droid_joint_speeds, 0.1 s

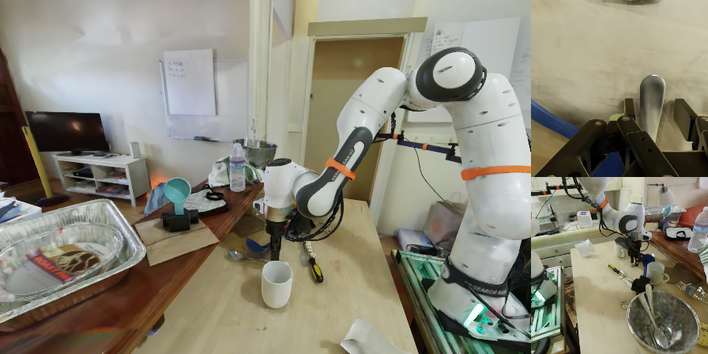R joints -28 25 29 -128 -23 148 6, 540 21 19, 0 -1 -100, -21 98 -1, 42. Camera 419 598 529, 26 -90 -34, -96 -29 4

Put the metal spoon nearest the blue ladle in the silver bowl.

[0.01, 0.00, -0.01, 0.00, 0.00, 0.01, 0.00, 0.52]
